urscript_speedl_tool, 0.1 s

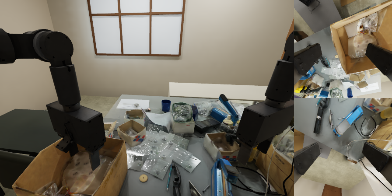R 308 313 306, 0 100 1, 90 0 43, 86. L -183 321 301, -1 100 0, -87 -1 50, 86. Base. Head 0 24. Camera 625, 0 41 91, 100 0 0

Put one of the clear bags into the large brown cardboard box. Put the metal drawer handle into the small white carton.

speedl(in_tool([0.000, 0.000, 0.000, 0.00, 0.00, 0.00]), a=5) # right
rq_move(0) # right
speedl(in_tool([0.000, 0.000, 0.000, 0.00, 0.00, 0.00]), a=5) # left
rq_move(0) # left
set_base([0.051, -0.009, 0.03])
set_head([0.00, 0.00])
